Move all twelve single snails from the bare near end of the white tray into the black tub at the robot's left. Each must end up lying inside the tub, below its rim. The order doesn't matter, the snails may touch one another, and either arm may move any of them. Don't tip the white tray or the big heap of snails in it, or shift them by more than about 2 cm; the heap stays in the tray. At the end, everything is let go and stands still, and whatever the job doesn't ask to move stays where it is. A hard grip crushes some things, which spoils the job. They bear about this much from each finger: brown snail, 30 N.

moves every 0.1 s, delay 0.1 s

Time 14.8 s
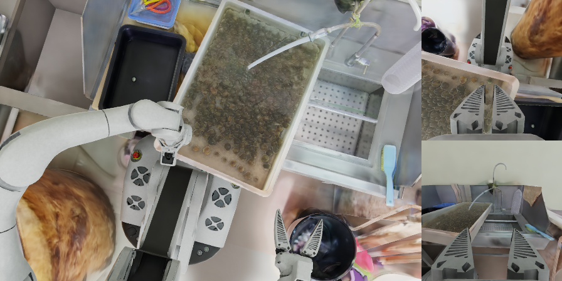C584 R564789227521538590597503476119e488752087 L469812284499600497401499515024e406682260

L498501500
L498501500
L499502500
L499501500
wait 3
L499507499
L499514498
L499522497
L500527498
L500524499
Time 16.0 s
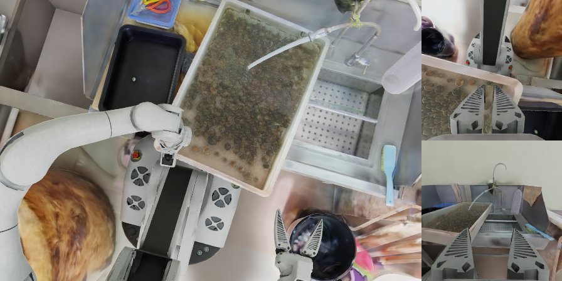C584 R564789227521538590597503476119e488752087 L468821283498600496401499516024e407685260

L500520499
L500511500500500500495
L500504501500500500495
L501501501500500500495
L501501500500500500495
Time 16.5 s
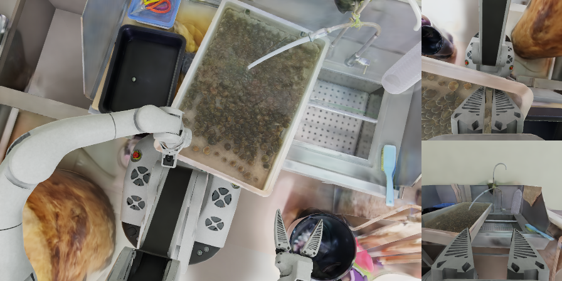C584 R564789227521538590597503476119e488752087 L468825283498600496401499516018e408689261

L501500500500500500495
L500500500500500500495
L500500500500500500495
L500500500500500500495
L500500500500500500509
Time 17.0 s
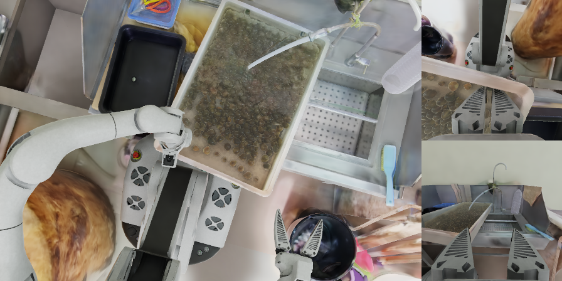C584 R564789227521538590597503476119e488752087 L468825283498600496401499516016e408689261

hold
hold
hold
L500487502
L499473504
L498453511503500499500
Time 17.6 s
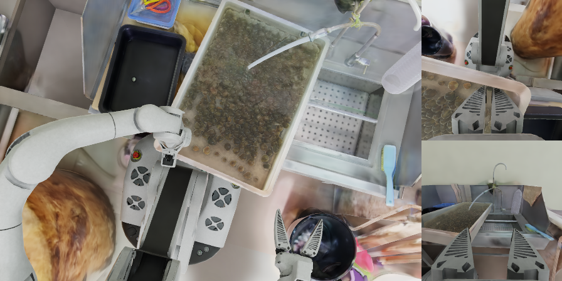C584 R564789227521538590597503476119e488752087 L468821283498600496401498516016e406685260

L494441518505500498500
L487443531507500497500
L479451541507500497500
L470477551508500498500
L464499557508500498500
